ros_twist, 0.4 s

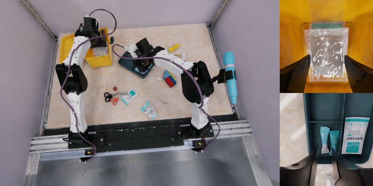R 410 -34 56, 33 40 -85, 79 -62 1, 31. L 600 234 66, 60 4 -80, 4 -100 -1, 74. Camera -36 -3 840, 34 -1 -94, -8 -100 -2

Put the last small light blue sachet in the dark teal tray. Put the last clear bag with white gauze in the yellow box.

right_twist: {linear: {x: 0.000, y: 0.000, z: 0.001}, angular: {x: -0.01, y: -0.01, z: 0.00}}
right_gripper: {position: 0.036}
left_twist: {linear: {x: -0.002, y: -0.001, z: -0.008}, angular: {x: -0.01, y: 0.02, z: -0.01}}
left_gripper: {position: 0.089}
